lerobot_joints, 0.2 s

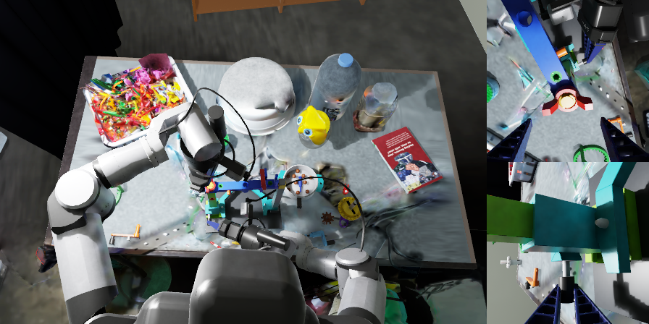R joints -48 -28 88 -67 -60 -15 -25, 366 92 61, 44 79 -42, 7 -50 -86, 15. L joints -94 47 -69 -81 95 89 140, 423 88 323, -3 -8 -100, -95 31 1, 70. Camera 39 -12 1326, 40 0 -91, 5 -100 2
{"right_j1.pos": -47.7, "right_j2.pos": -27.8, "right_j3.pos": 88.1, "right_j4.pos": -67.4, "right_j5.pos": -59.7, "right_j6.pos": -15.1, "right_j7.pos": -24.5, "right_grip.pos": 14, "left_j1.pos": -94.0, "left_j2.pos": 46.7, "left_j3.pos": -68.7, "left_j4.pos": -81.0, "left_j5.pos": 95.3, "left_j6.pos": 89.1, "left_j7.pos": 140.1, "left_grip.pos": 68}

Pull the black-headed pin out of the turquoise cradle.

{"right_j1.pos": -46.7, "right_j2.pos": -28.2, "right_j3.pos": 87.2, "right_j4.pos": -68.5, "right_j5.pos": -59.9, "right_j6.pos": -14.5, "right_j7.pos": -26.0, "right_grip.pos": 0, "left_j1.pos": -94.0, "left_j2.pos": 46.7, "left_j3.pos": -68.7, "left_j4.pos": -81.0, "left_j5.pos": 95.3, "left_j6.pos": 89.1, "left_j7.pos": 140.1, "left_grip.pos": 68}
